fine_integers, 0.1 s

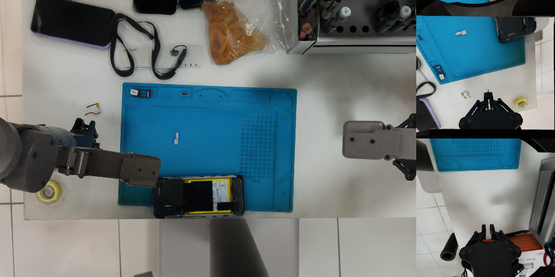R 290 -215 108, 1 5 -100, 100 -5 1, 10. L 290 260 47, -1 1 -100, -97 23 2, 2. Camera 306 60 618, -1 1 -100, -1 -100 -1
28984,-21467,10766,-22493,-21436,-668,985,28956,26025,4721,19466,-24583,-244,210

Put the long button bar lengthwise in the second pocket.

28999,-21462,10770,-22483,-21451,-674,1016,31119,23332,5298,19964,-24278,-111,136
